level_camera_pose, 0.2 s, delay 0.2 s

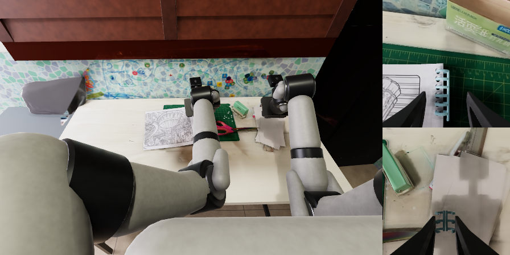R 283 469 535, 0 82 57, 100 0 1, 22. L 17 515 608, -8 75 65, 99 -2 14, 45. Base. Camera 542, 0 71 70, 100 1 0
R571617384500582557600500501022 L504629402492575565599498514045 B500500500

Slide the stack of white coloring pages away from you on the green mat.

R571617384500582557600500501017 L504629402491576565599499514045
